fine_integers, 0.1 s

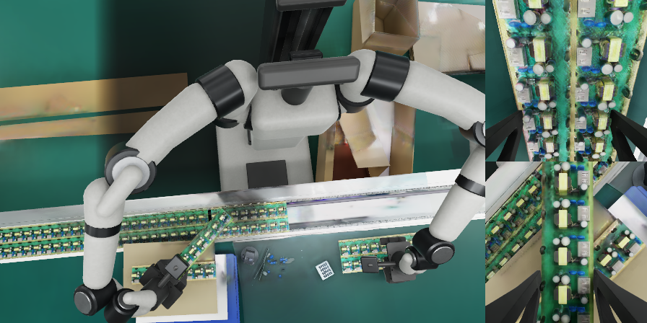R 412 -326 113, -32 35 -88, 73 68 0, 46. L 453 280 19, -2 0 -100, -100 1 2, 76. Base. Camera 270 -138 919, -16 2 -99, 9 100 0
41236,-32550,11306,-10676,-24559,-2716,4569,45315,28046,1881,22040,-22239,-188,7583,0,0,0

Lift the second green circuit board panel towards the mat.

41226,-32554,11289,-10688,-24550,-2690,0,45318,28215,1703,22087,-22276,-123,9000,-5,-3,0
